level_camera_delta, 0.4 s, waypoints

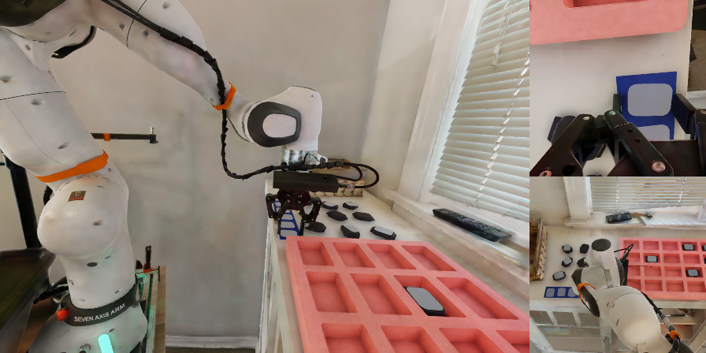R 87 275 499, 1 100 0, -100 1 5, 55. Camera 286, 2 26 97, 100 -7 0

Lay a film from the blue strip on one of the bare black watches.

R501505499499500501460
